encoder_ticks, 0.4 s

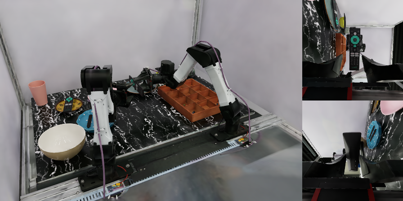R joints 21 123 63 62 -58 91, 381 15 164, 19 98 1, 1 1 -100, 44. L joints -21 102 25 77 22 -90, 343 68 155, 73 -69 0, 0 1 100, 67. Camera -633 421 705, 78 -37 -51, -44 -90 0
2285,3450,2761,2750,1387,3078,44,1806,3211,2332,2927,2301,1019,67

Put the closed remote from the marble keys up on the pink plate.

2286,3460,2763,2743,1388,3079,28,1806,3211,2332,2927,2301,1019,67
